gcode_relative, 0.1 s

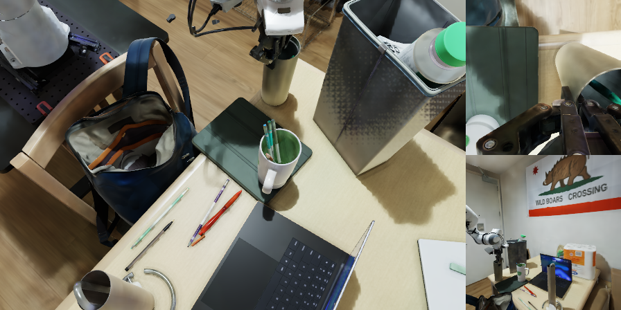R 576 268 173, 0 6 -100, 8 100 6, 5. Camera 837 -195 758, -28 34 -90, 78 62 -1

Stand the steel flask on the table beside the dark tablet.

G91 G1 X-0.1 Y0.0 Z-0.4 A0.0 B-0.1 C0.0 S0.4
